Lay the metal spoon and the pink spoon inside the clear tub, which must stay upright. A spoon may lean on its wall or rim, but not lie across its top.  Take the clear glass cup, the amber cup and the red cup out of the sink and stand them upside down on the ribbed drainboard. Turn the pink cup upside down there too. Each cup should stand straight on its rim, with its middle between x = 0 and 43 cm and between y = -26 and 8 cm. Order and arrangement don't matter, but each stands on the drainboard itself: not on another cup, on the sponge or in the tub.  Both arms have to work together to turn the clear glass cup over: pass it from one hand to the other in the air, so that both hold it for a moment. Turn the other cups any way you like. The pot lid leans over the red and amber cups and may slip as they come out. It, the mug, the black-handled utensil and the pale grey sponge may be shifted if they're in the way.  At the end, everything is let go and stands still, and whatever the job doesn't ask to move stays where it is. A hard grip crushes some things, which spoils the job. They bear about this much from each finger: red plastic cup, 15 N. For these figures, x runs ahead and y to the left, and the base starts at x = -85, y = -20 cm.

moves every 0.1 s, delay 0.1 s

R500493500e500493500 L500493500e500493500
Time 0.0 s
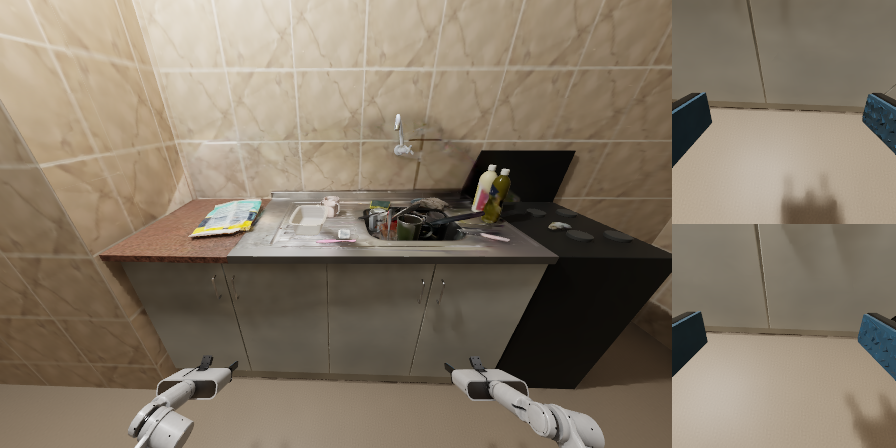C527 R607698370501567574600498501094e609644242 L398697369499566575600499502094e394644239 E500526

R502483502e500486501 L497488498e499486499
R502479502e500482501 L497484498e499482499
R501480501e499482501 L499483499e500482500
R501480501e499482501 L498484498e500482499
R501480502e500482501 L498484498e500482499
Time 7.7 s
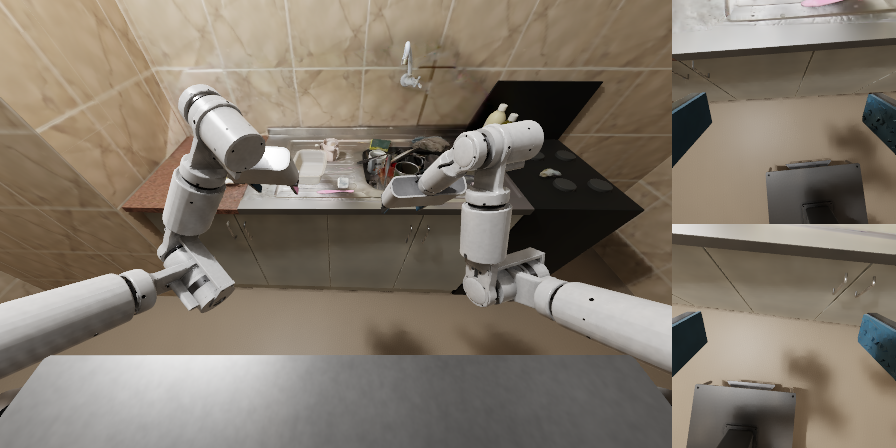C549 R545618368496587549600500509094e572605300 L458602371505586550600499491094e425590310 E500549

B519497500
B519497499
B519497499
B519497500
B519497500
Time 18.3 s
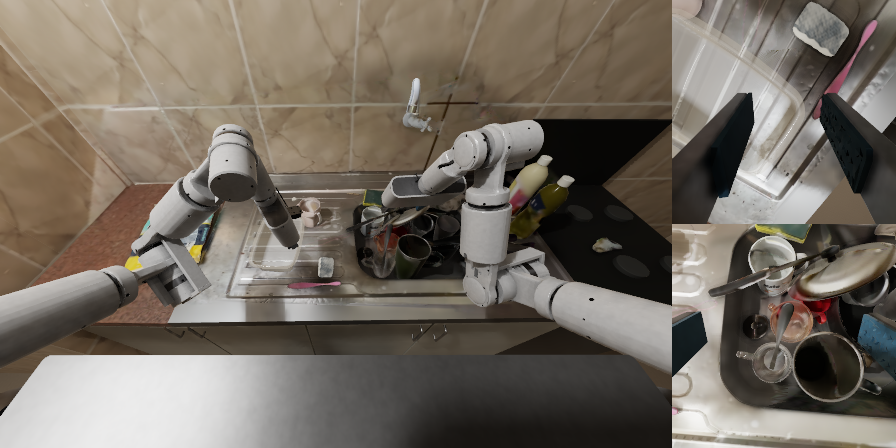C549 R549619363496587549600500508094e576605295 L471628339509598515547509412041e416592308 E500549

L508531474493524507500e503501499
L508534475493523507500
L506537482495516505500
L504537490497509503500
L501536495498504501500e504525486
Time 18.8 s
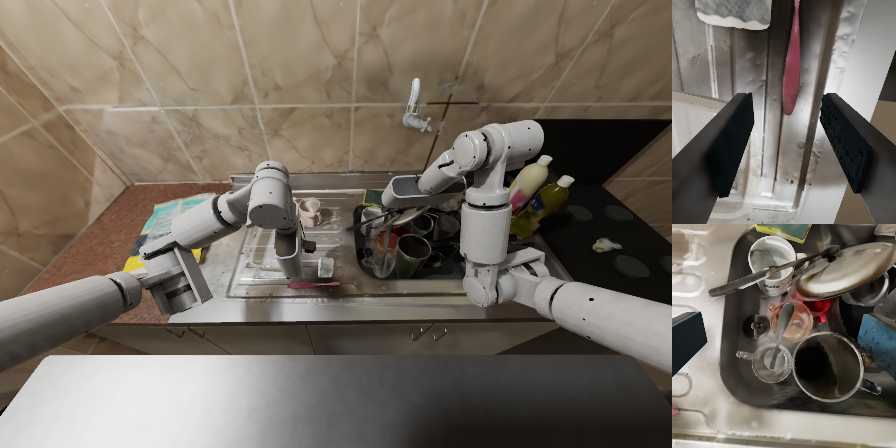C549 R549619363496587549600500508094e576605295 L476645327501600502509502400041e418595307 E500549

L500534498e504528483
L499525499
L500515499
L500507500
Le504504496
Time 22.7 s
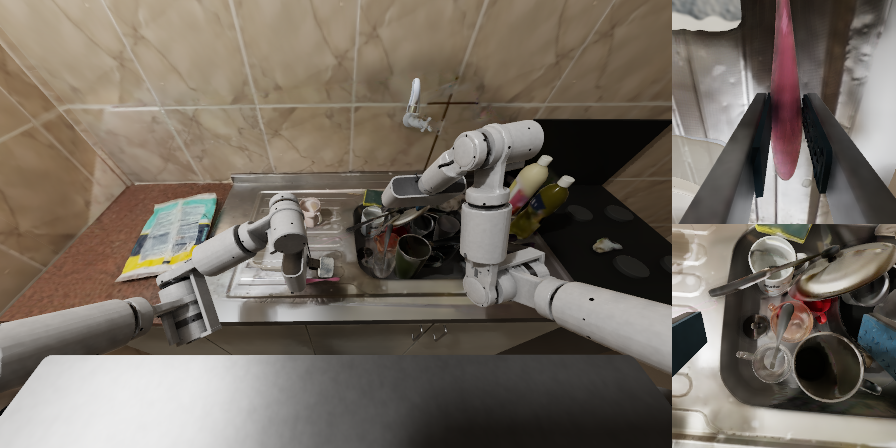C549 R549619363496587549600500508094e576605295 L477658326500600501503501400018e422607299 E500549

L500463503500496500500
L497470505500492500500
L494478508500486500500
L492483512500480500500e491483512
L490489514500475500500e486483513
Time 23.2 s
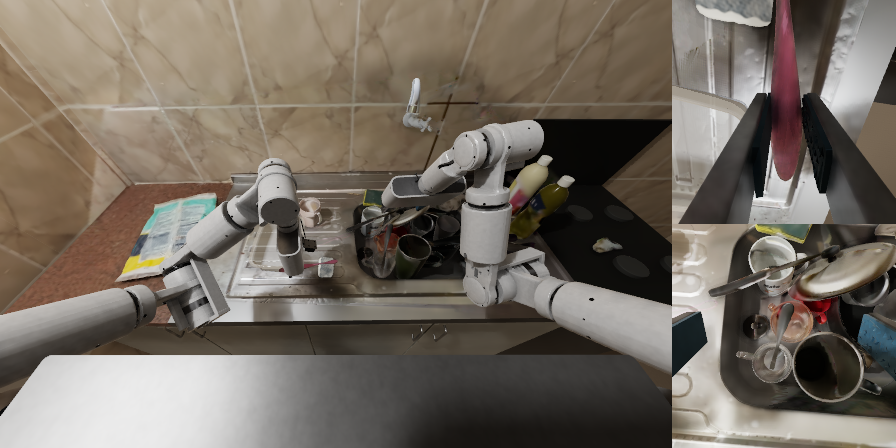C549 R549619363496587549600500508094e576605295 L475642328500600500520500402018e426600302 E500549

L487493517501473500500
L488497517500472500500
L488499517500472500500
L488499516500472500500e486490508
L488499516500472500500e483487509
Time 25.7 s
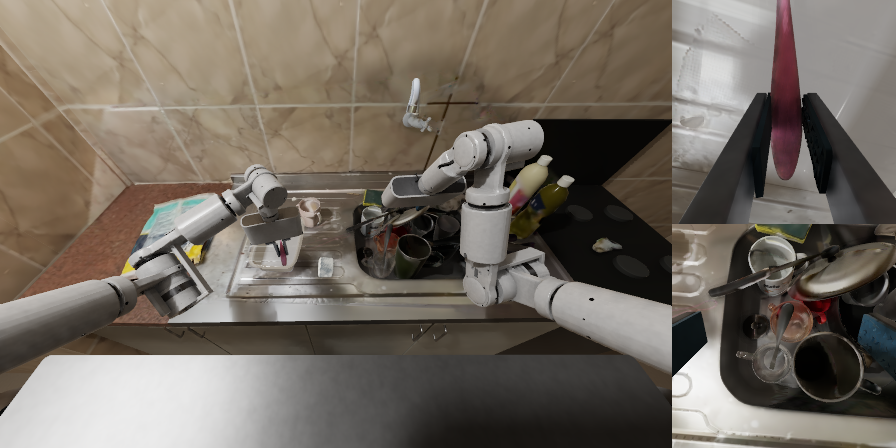C549 R549619363496587549600500508094e576605295 L456665354501600500597499526018e411599306 E500549

hold
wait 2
R501500501499501503500 L500500500500500500522
R502500502499501506500 L500500500500500500522
R505499504498502510500 L500499500500500500513
R507499505498503514500e518503504
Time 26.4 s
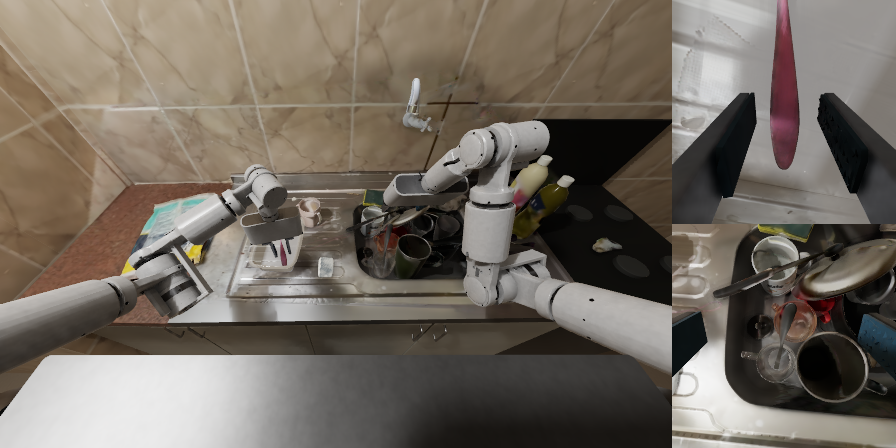C549 R550619363491587548600506507094e577606295 L456665355501600500596499526038e411599306 E500549

R510498507497505520500e523506504 L500495501
R513498508496506524500 L499490500
R513497509495506526500 L500478500
R513498509495506528500 L500469500
R514497509495506528500 L501460501e498477511
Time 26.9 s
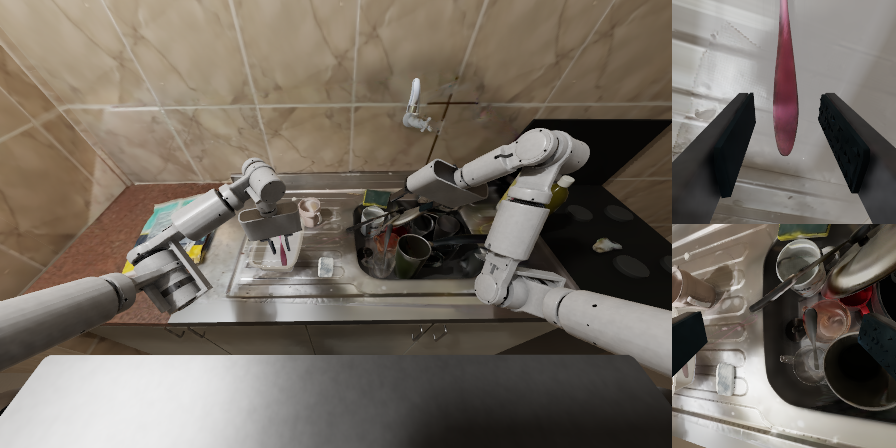C549 R555618367460580545589546496094e584610295 L455659355500600501596500526039e411596307 E500549

R514497509495506528500e513509497 L502456501e498474511
R514497510495506528500e512508497 L510463502505503499500
R515497510495506528500 L519472501508505497500
R514496510495507528500 L534484501513508494500
R514496510495507528500 L545493502518510493500
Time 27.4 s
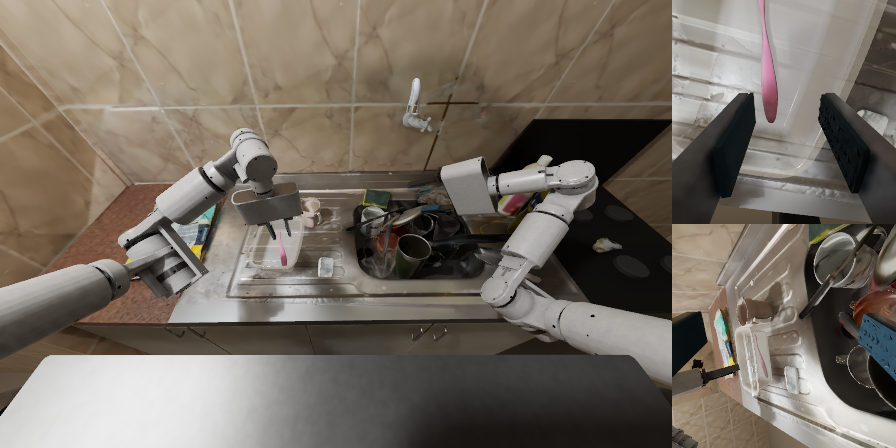C549 R562616372430555545553583482094e588613294 L461640356504599510597494522039e411590310 E500549

R514497509495506527500 L554499500520513492500
R514496509495506526500 L558500501522514490500
R511496508496505522500 L560500501523514490500
R508497506497504517500 L560500500523514490500e515538474
R506498504498502511500 L560499500523514490500e518542468
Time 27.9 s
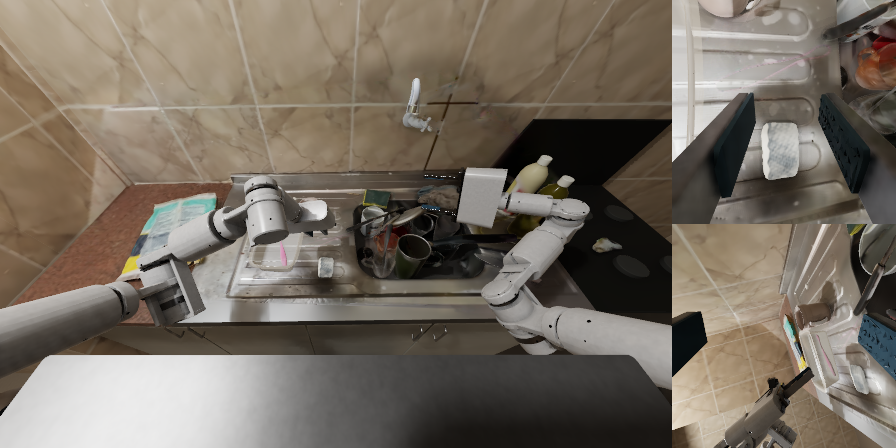C549 R569614377416524550510595471094e589615293 L491639357526586544596475491039e414603303 E500549

R504499503499501508500e506505496 L561499499522513490500
R502499502500501504500e506506495 L560500500523514490500
L560501500523514491500e515537459
L554509500520512492500e517533458
L549514500517510492500
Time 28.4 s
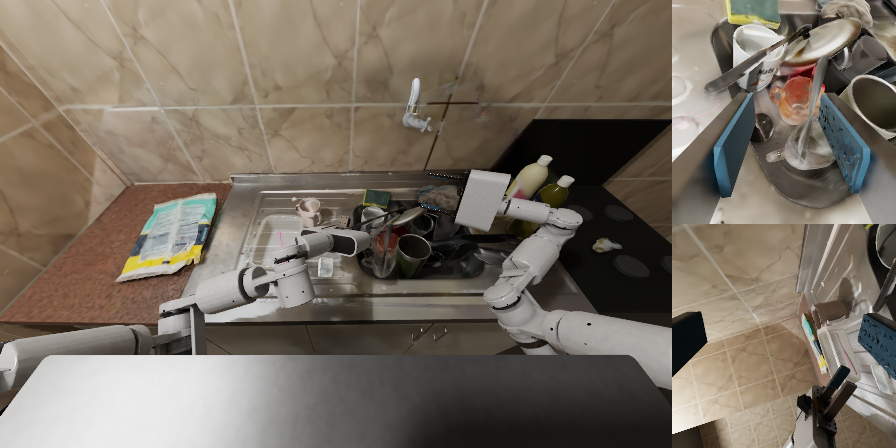C549 R570614378415516551499595469094e591617292 L524639357554555564584470455039e421621286 E500549

L533522503511507495500
L521528504506504497500e515514472
L511531505502502499500e517512471
L507534502
L504523503
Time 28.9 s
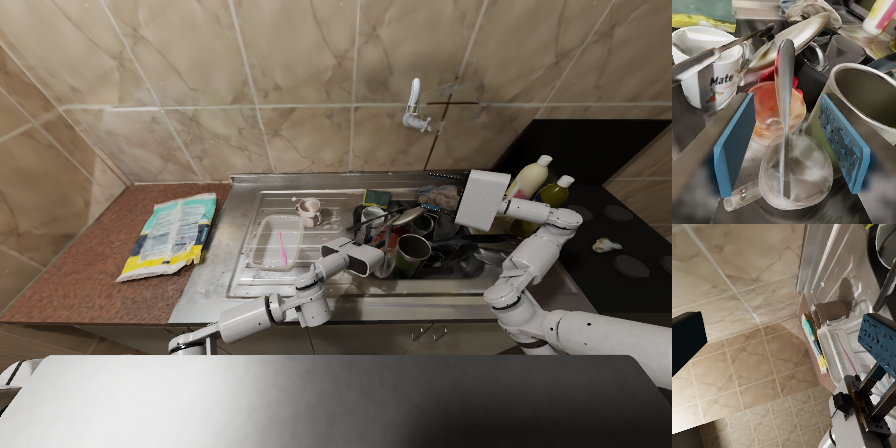C549 R570614378415516551499595469094e591617292 L537653359563542565577473443039e427630272 E500549

Re504503497 L503513502
Re504503497 L501505501
hold
hold
hold
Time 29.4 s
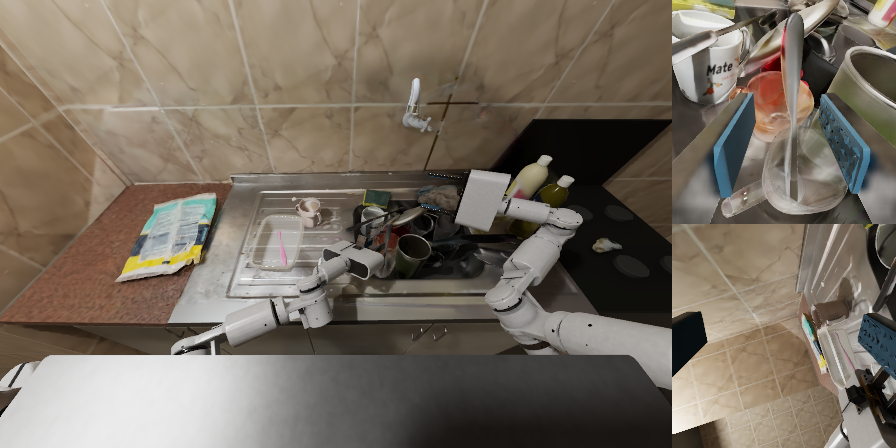C549 R570614378415516551499595469094e591617291 L538658360563542565577473443039e430630271 E500549

L504502503
L508504506
L517508512
L523512517500499499500
L522510516
L517507517503501501500
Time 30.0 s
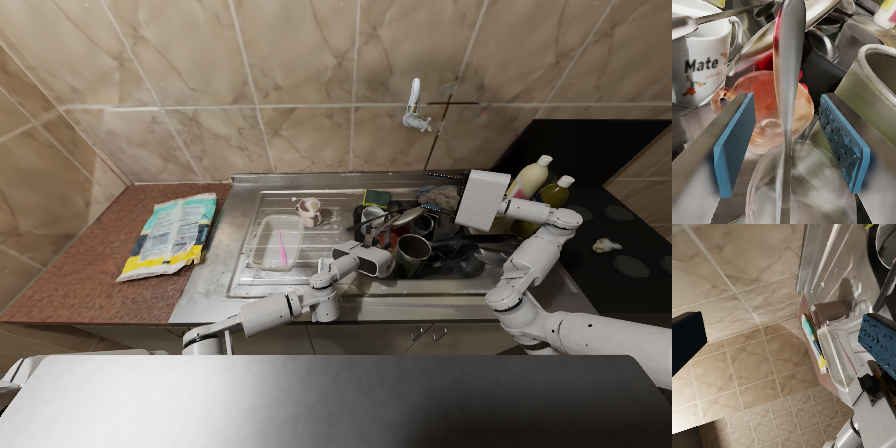C549 R570614378415516551499595469094e591618292 L545663365563542566578469445039e436624275 E500549

L512505514
Re499519509 L507503512503502501500e502515515
Re499523511 L506504507500499501500e500529507
Re499522512 L503503502499499501495e500533503
R500497500e499514510 L502502500499498500495e500524502
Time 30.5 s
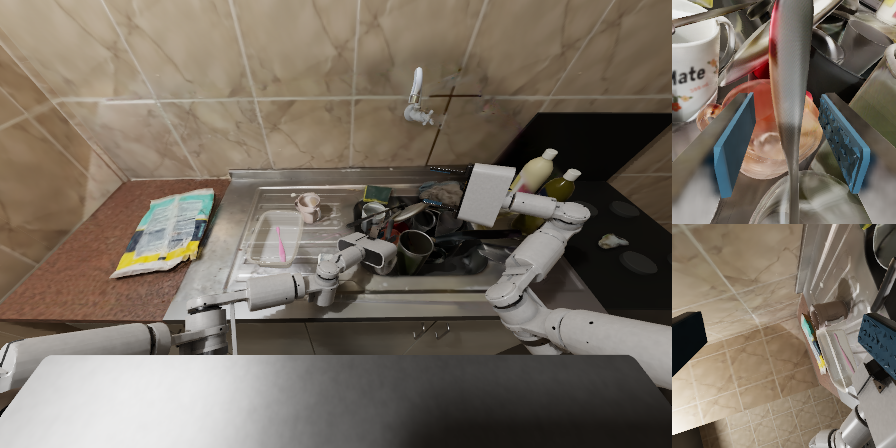C549 R565607382416516551499595469094e587614297 L545657374564541565577472443038e433613290 E500549

R500495499e499507507 L501502500500499500491e500515501
R500493499 L500503500500500500491
R500491500 L500501500500500500491
R500492500 L500501500500500500491
R500494499 L500501500500500500491
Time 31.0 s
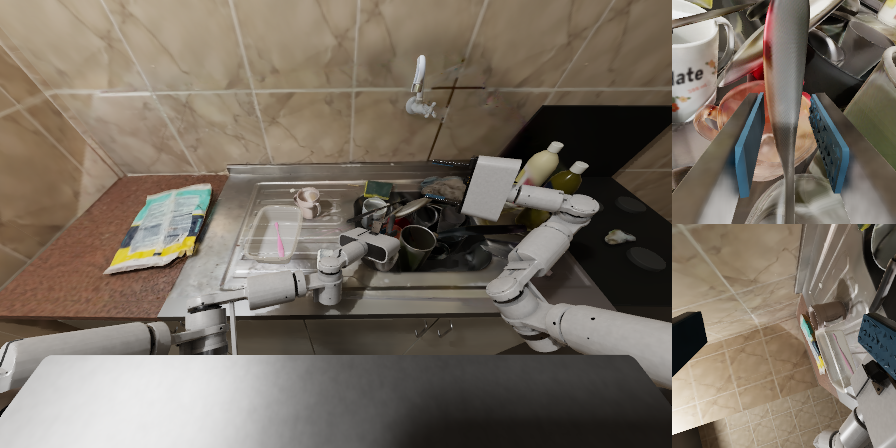C548 R573599384416516551500595469094e594610300 L553649375563541566578472444026e440610292 E500549

R500497500 L500500500500500500491
L500500500500500500491
L500501500500500500492
L500501500500500500492
L500500500500500500495
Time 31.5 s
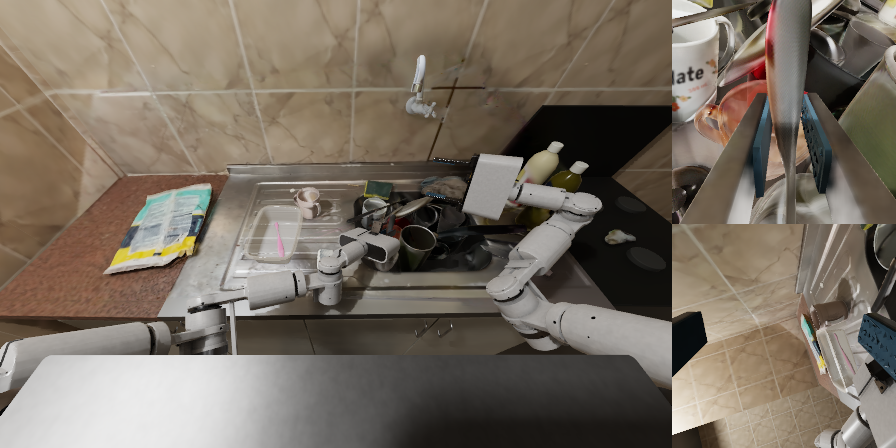C548 R573598384416516551500595469094e594609301 L553649375563541566578472444017e440610292 E500549

L500500500500500500495
L500501500500500500506
hold
hold
hold
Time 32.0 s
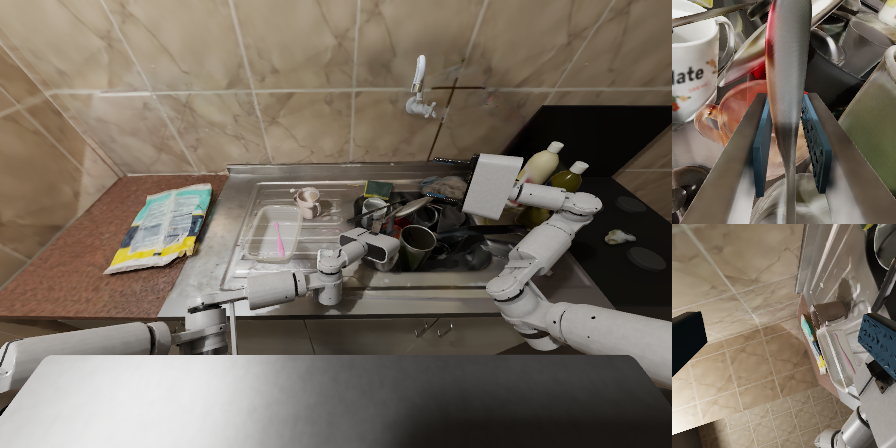C548 R573598384416516551500595469094e594609301 L553649375563541566578472444017e440610292 E500549

L500495500
L500490500
L500478501
L500469500
L500462500
L500460500e502495504
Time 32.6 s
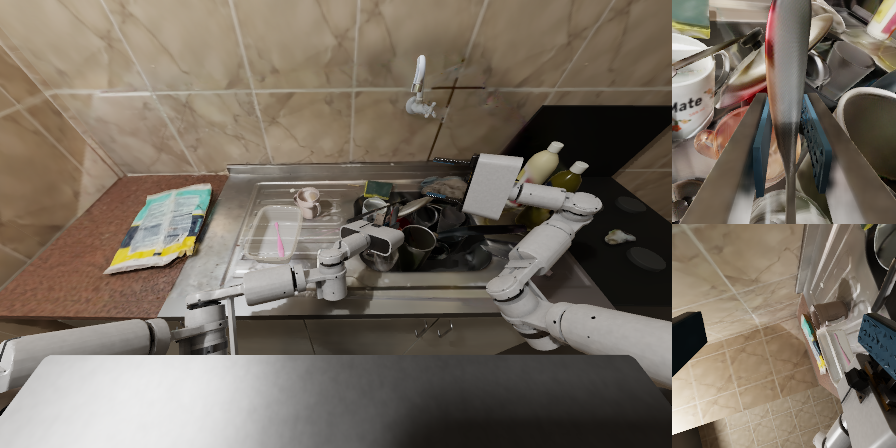C548 R573598384416516551500595469094e594609301 L553635375563541566577472443017e440607295 E500549

L500451500e503489508
L498446501
L493450501499500501500
L486459501498500503500
L471474501496499505500
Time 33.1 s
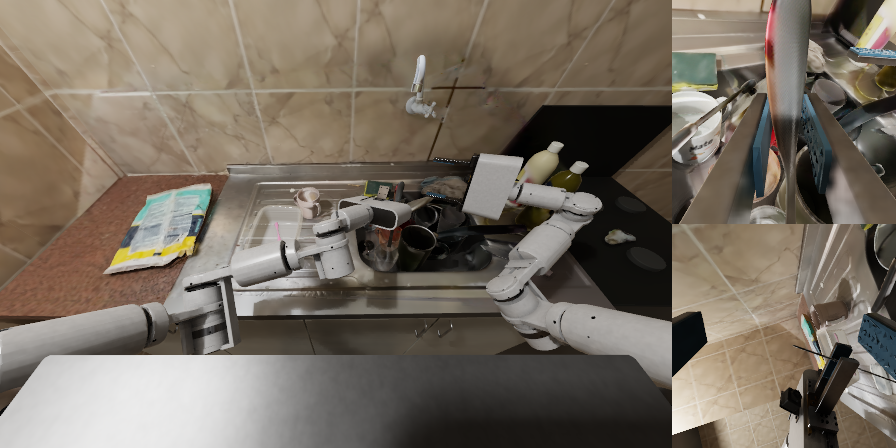C548 R573598384416516551500595469094e594609301 L551612375563543565578472444017e439601301 E500549

L458486503494499507500e485497509
L446498504493499510500e480500508
L441503502491499510500
L438506503491499511500
L438504504492499511500
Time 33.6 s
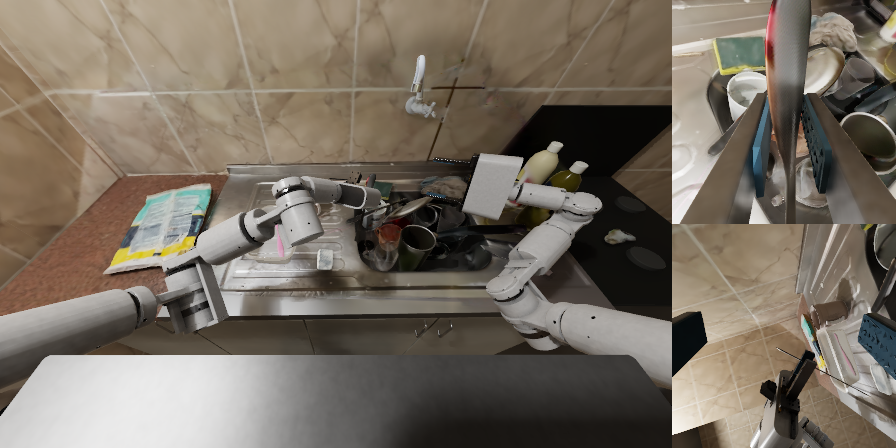C548 R573598384416516551500595469094e594609301 L526608376553560560583479448017e429596308 E500549

L437504503492499511500
L437504503492499511500e475489510
L438504503492499511500e477488508
L438504503492498511500
L437503504492498512500
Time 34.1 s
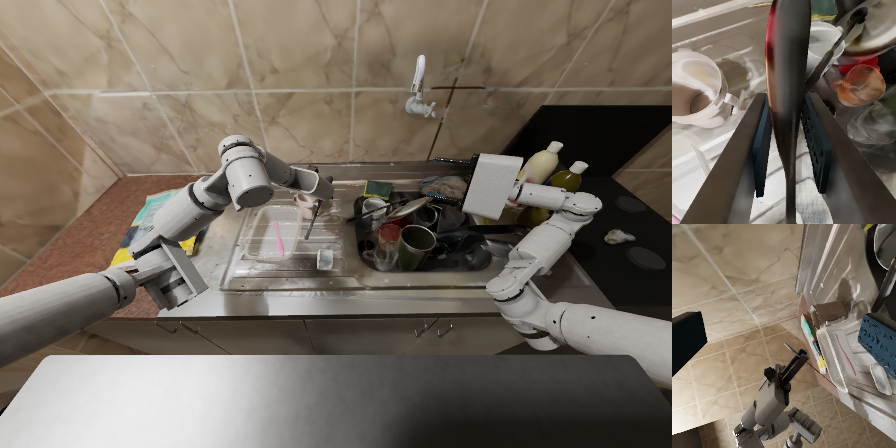C548 R573598384416516551500595469094e594609301 L493611378538578550587489452017e414589314 E500549

L438503503492499511500
L446510503493499509500
L454518502494499508500
L470528501496500506500
L482535501498499503500
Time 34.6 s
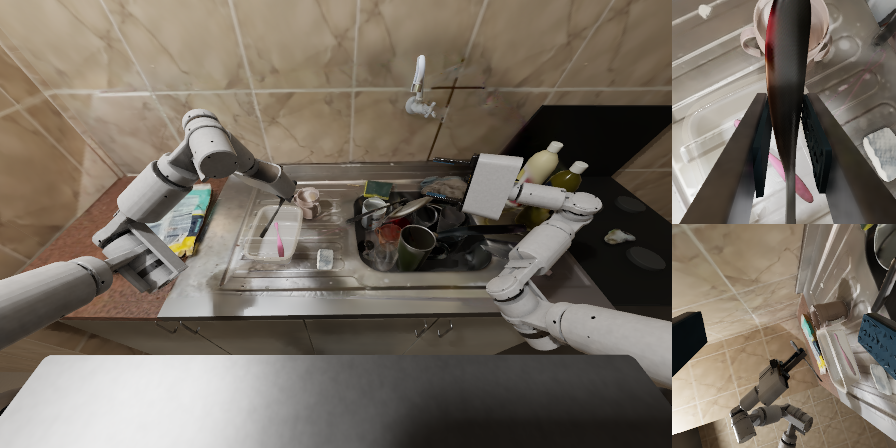C548 R573598384416516551500595469094e594609301 L465616380522588541589499454017e402584316 E500549

L493538500
L498538500
L500536499
L499535499e502523488
L499526500e503518491
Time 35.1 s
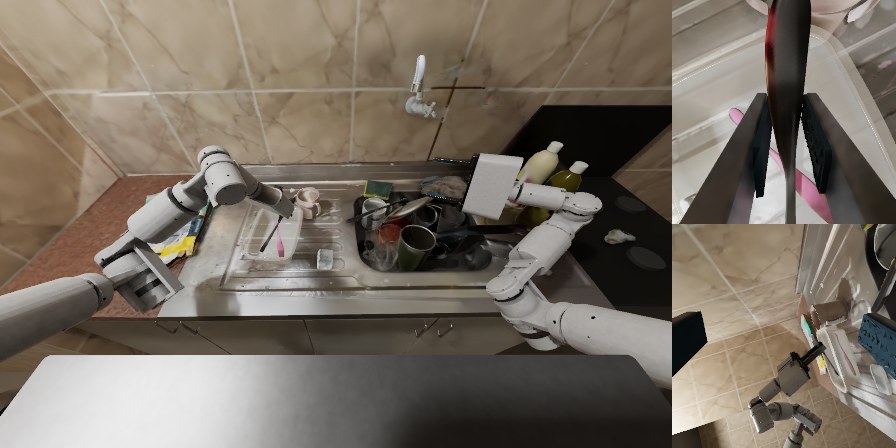C548 R573598384416516551500595469094e594609301 L462635380520590540589500455017e399594311 E500549

L500517500
L500508500
L500503500
hold
hold
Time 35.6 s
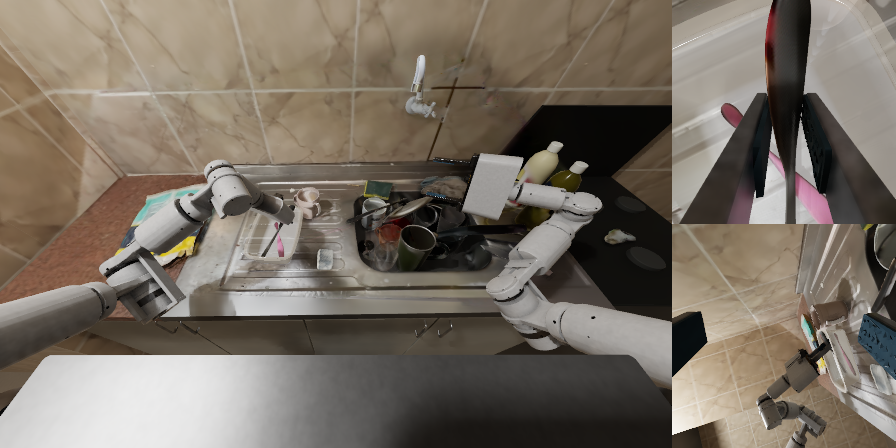C548 R573598384416516551500595469094e594609301 L461641380520590539589500455017e399598309 E500549

hold
L500501500500500500522
L500500500500500500522
L500500500500500500513
hold
hold
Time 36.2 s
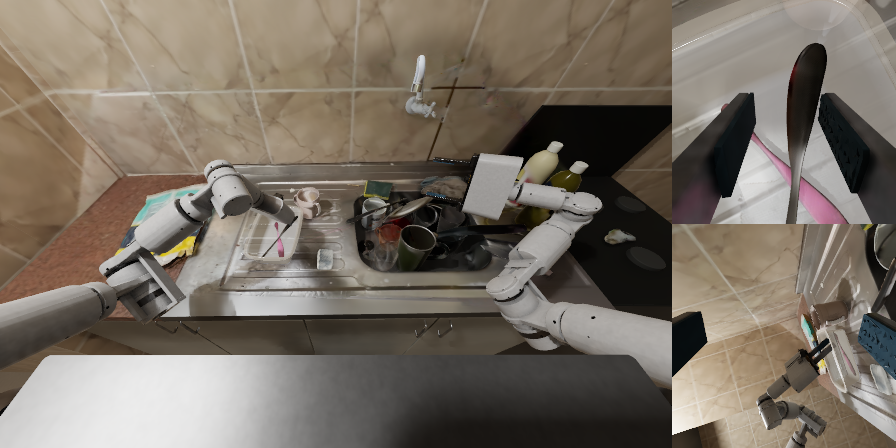C548 R573598384416516551500595469094e594609301 L462641380520590540589500455039e399598309 E500549

hold
hold
L500496499
L500491500
L499479500
L500468500
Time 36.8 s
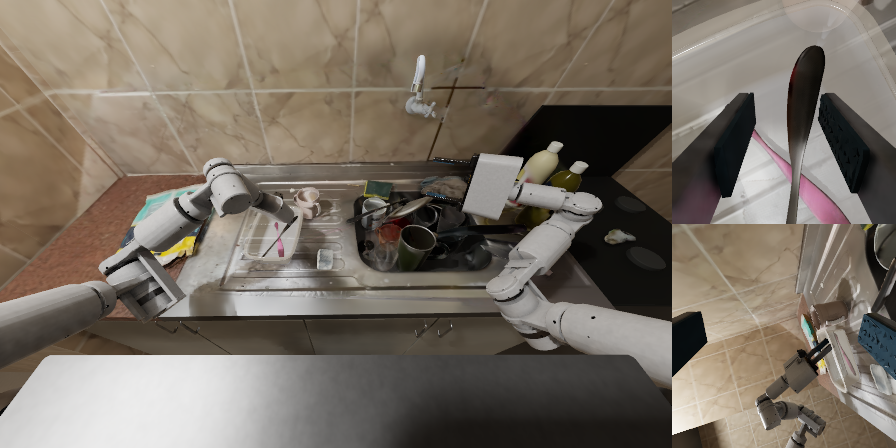C548 R573598384416516551500595469094e594609301 L461638380520590540589500455039e399597310 E500549

L504464503501497500500
L508463505502494500500
L516465509504487500540
L523467513505481499540
L528479515507478499540
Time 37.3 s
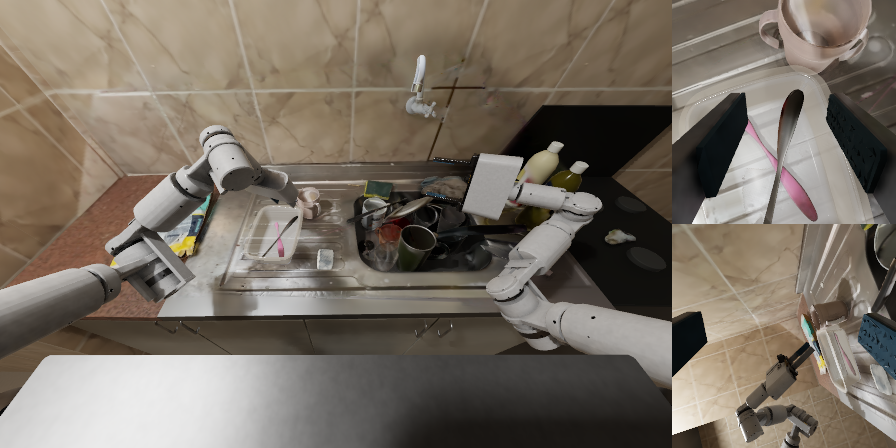C548 R573598384416516551500595469094e594609301 L466620383514588545595501469055e408587315 E500549

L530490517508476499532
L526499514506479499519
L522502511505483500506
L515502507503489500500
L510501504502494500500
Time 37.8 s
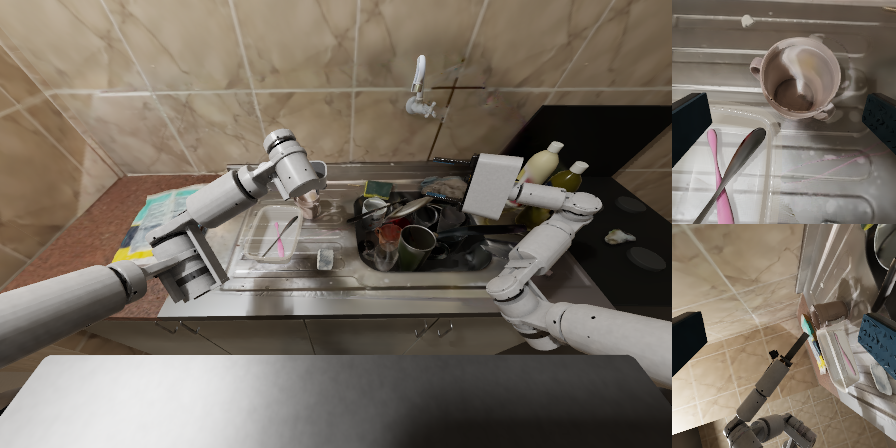C548 R573598384416516551500595469094e594609301 L479617389496583556600500506094e429582314 E500549

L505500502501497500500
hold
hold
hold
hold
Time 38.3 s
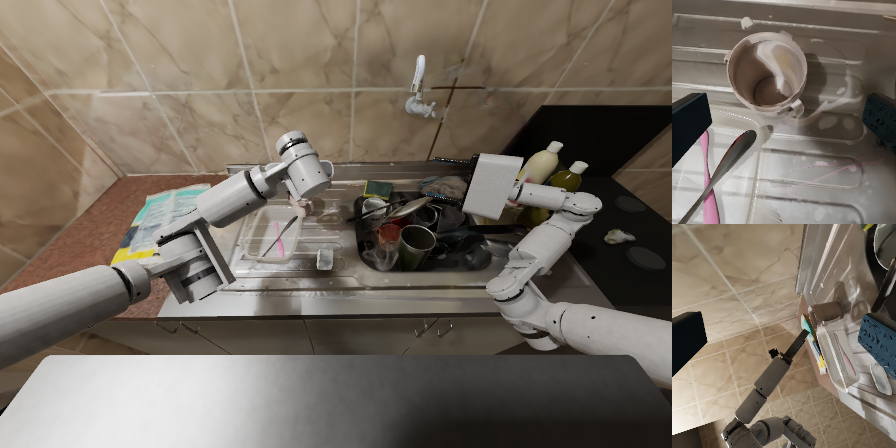C548 R573598384416516551500595469094e594609301 L480617390493582557599501511094e433580314 E500549

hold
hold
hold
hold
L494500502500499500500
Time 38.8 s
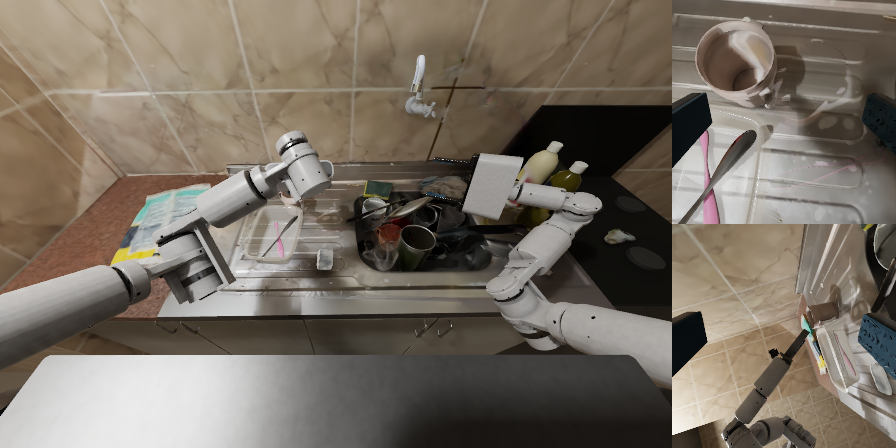C548 R573598384416516551500595469094e594609301 L480617390493582557599501511094e432580314 E500549

L488500505500498499500
L479501509501496499500
L470501512501494500500
L475501510500495500500
L483501507500496500500
L492500503
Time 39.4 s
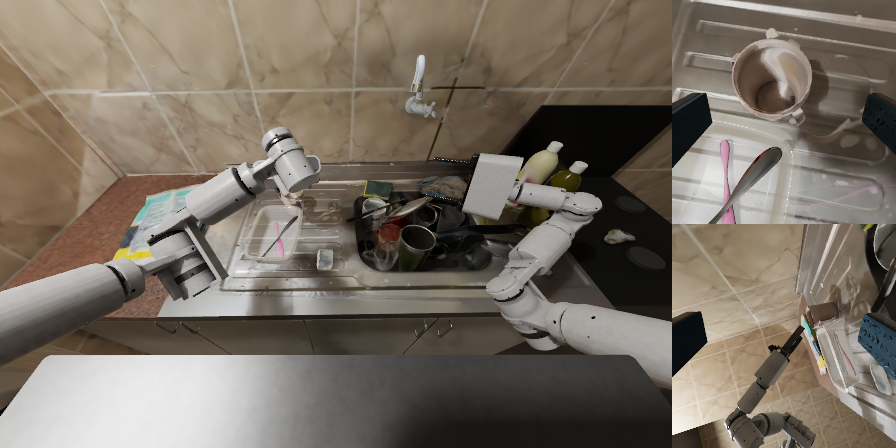C548 R573598384416516551500595469094e594609301 L470617395491582557598499517094e427581315 E500549

hold
hold
hold
L499504502
L498507504
L495514508
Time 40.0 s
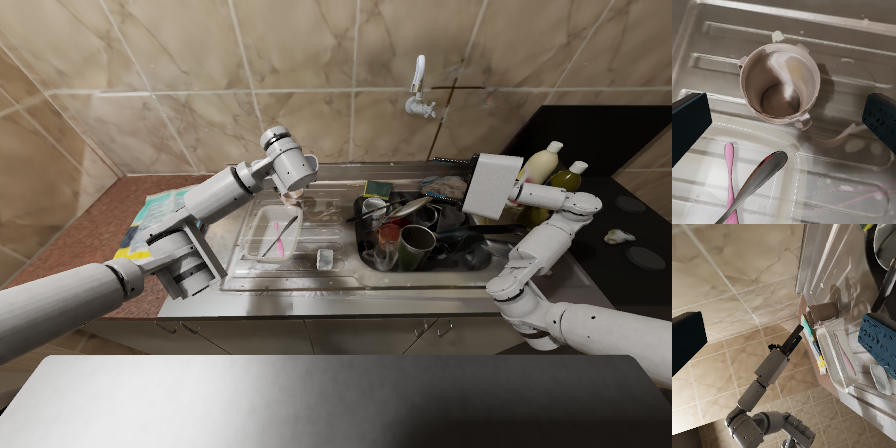C548 R573598384416516551500595469094e594609301 L468617396490581557598499519094e427581315 E500549

L492520512
L492524514
L494524515
L496522514
L498519513
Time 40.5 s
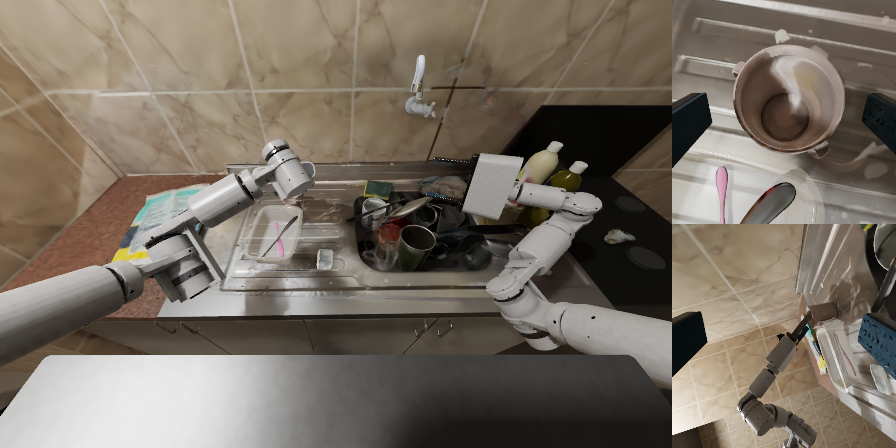C548 R573598384416516551500595469094e594609301 L465627403489581557598499519094e425583315 E500549

L498514509
L499510506
L500505503500501500495
L500501500500500500495
L500500500500500500493
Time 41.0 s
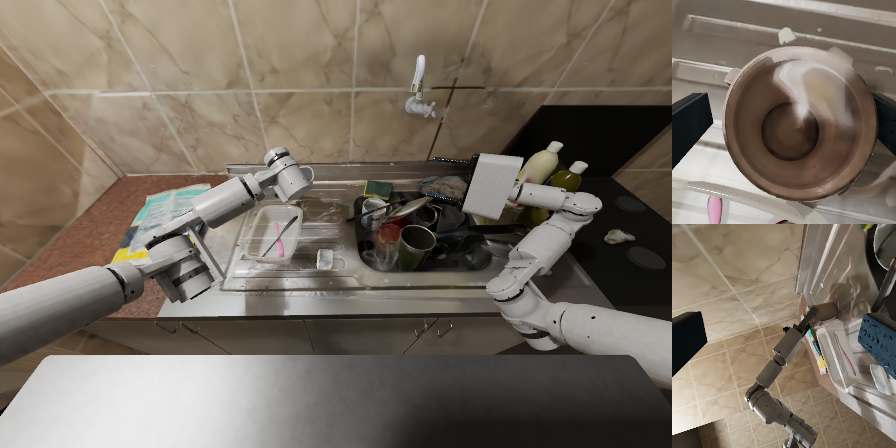C548 R573598384416516551500595469094e594609301 L463633407489581557598500519092e425583314 E500549

L500501500500500500493
L500501500500500500493
L500501500500500500493
L500501500500500500493
L500500500500500500493
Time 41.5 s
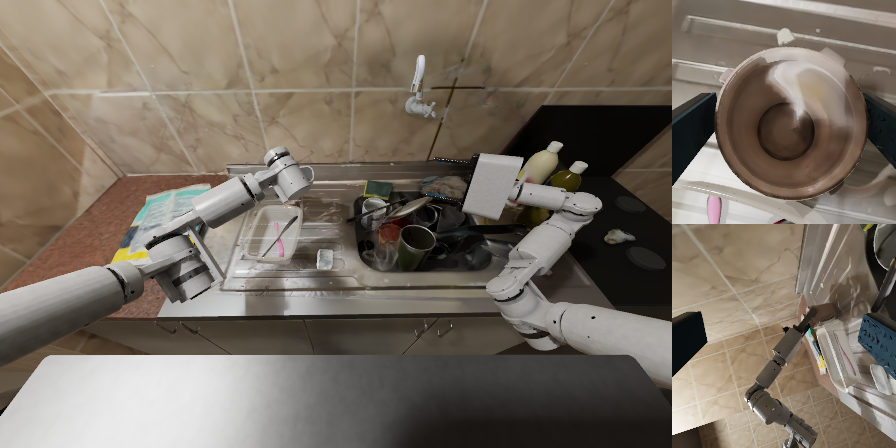C548 R573598384416516551500595469094e594609301 L464633407489581557598500519082e425583314 E500549

L500500500500500500493
L500501500500500500493
L500501500500500500495
L500500500500500500495
L500500500500500500507
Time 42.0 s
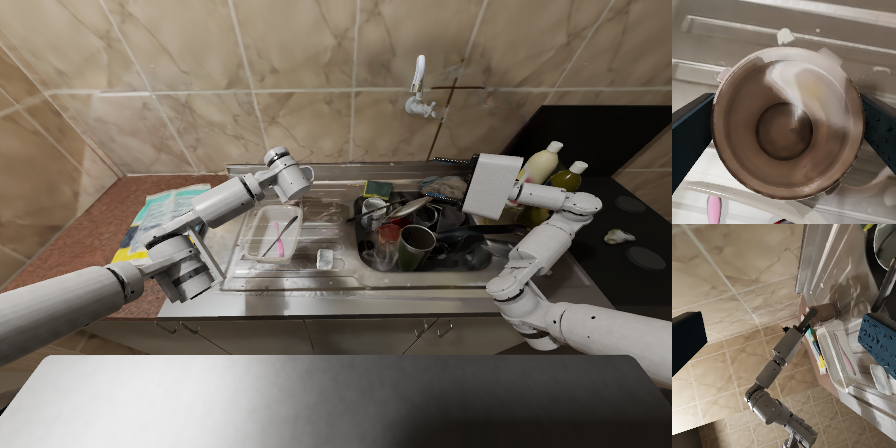C548 R573598384416516551500595469094e594609301 L464633407489581557598500519079e425583314 E500549

hold
hold
hold
R499500499 L500496503
R498501499 L500492505
R494502499 L500480508
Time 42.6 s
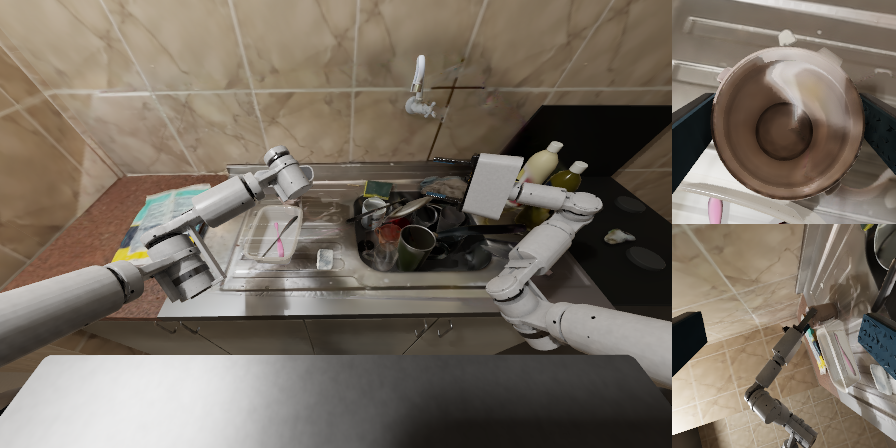C548 R573598383416516551500595469094e594609300 L463632407489581557598500520079e425582315 E500549

R491502499 L500470510
R488502498 L501466506
R485502497501500500500 L502467501
R481503497 L506472497501502493500
R479503496502500500500 L511476494501503486500
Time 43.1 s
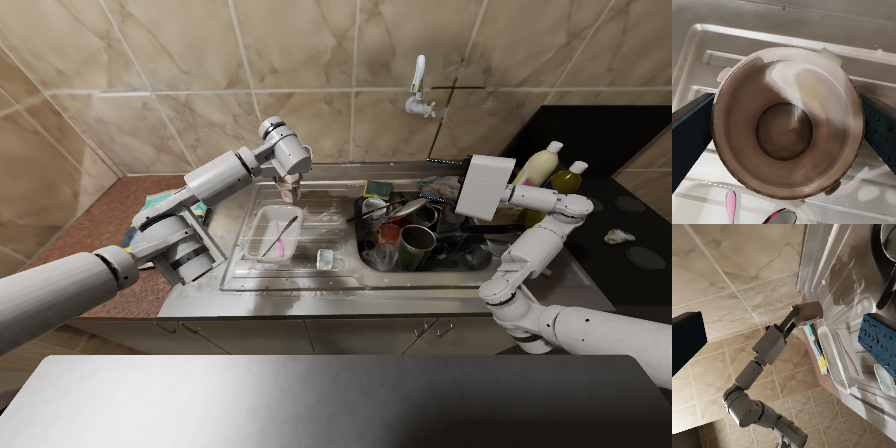C548 R567598383416516551499595470094e589611298 L465617410491581558598497519079e426574317 E500549

R475503496 L514483491502503479500
R472504495502500500500e485511484 L519486489503504475500e465528497
R470503494503500500500e486513482 L520492487503504473500e465534492
R470503494 L521493487503504472500
R468502494502500501500 L522496487502504471500
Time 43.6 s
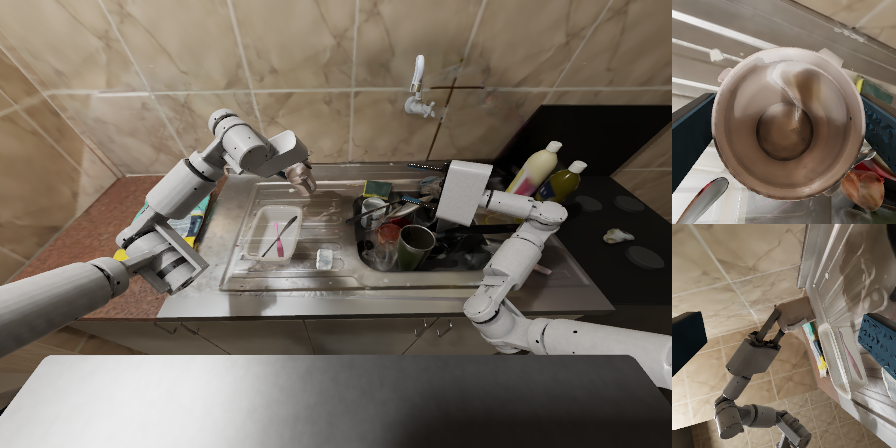C548 R553600380416514552500597474094e581615291 L475608404529574561589456510079e412586314 E500549

R468501495503500500500 L522496487503505471500
R469501495e493512481 L522496486503505471500
R471501495502500500500e500515480 L522496486503504471500
R475502495 L522496486503504471500
R477501495502500500500 L522497486503505471500
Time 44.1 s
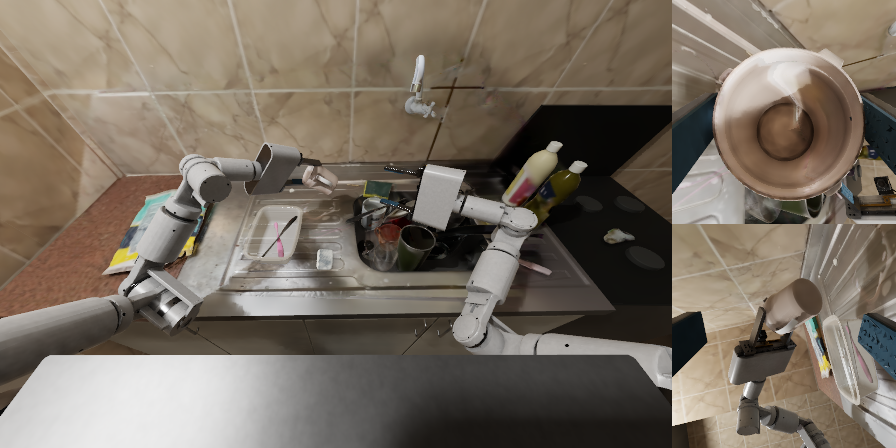C548 R537601378416512553500597477094e574619283 L487604397568543560554416499079e405609301 E500549

R481500496e502509488 L521496487502505472500
R483500497501500500500e510512488 L520495487502504472500
R488501498 L516496489502503477500
R490501498501500500500 L513498491500503481500
R493500499e512508495 L509498494500502487500
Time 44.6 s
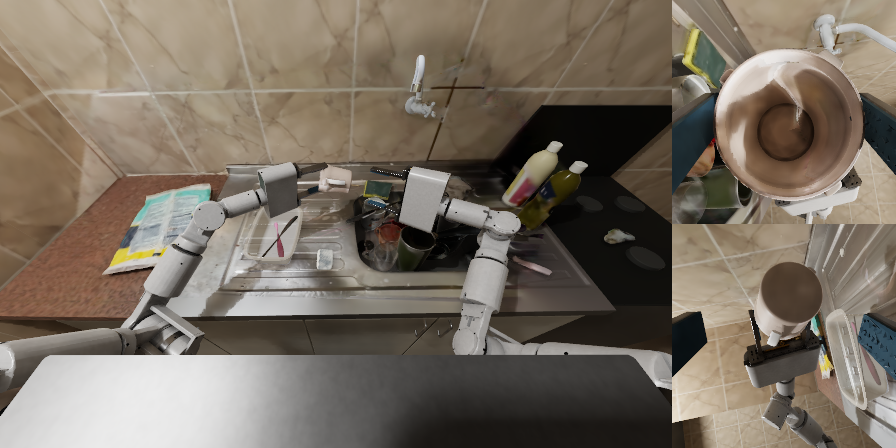C548 R528600376416511553500598480094e574622278 L497602390584504554511401492079e405622287 E500549

R495500499e519510495 L505499497500501492500
L502499499500500497500e495500500
Le494500501
hold
hold
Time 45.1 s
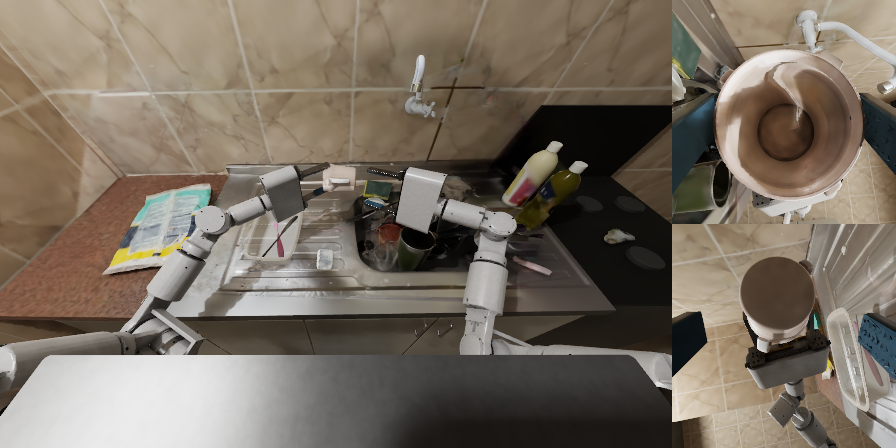C548 R527600376416510553500598481094e577624276 L500601389585496553500400492079e405623286 E500549

hold
R497500502
R494500504
R486500509501499501500e507501503
R479499513e508499506
R476501515
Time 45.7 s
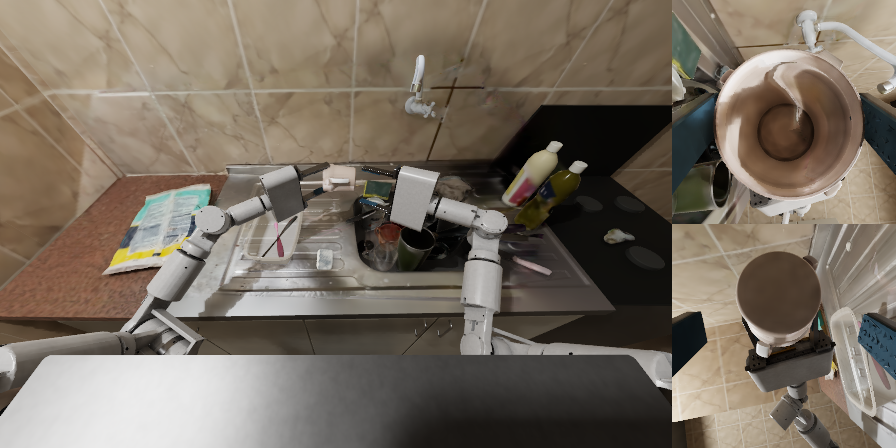C548 R522601379415509552499598481094e577624277 L499601389585496553500400492079e405623286 E500549

R473501517
R474501516
R477501514e505496509
R485501509e513500507
R492502506
